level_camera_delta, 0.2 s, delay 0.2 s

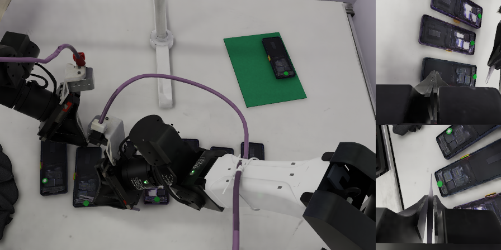R -94 663 167, -86 52 -4, 25 47 85, 8. L -137 668 283, 82 56 -14, 16 -46 -87, 0. Camera 722, 10 89 44, 99 -11 0

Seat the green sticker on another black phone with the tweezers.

R497498502500500500492 L502492500501500498500
